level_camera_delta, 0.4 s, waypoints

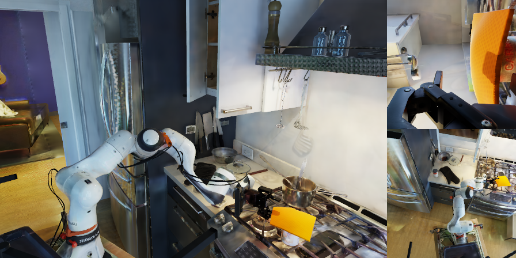R 370 673 994, 71 -1 -70, 6 100 5, 85. Camera 842, 0 30 95, 100 0 0

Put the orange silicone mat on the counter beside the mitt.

R497501499501501500441
